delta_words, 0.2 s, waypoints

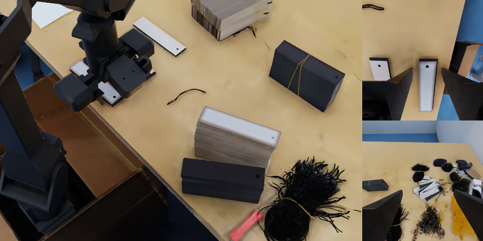R 328 427 220, 58 62 53, 69 -2 -73, 86. L -130 709 517, 0 100 0, -69 0 -72, 49. Camera 725, 0 84 54, 100 0 0

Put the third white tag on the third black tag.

R right 0 tipaway 0 L up 4 close 5
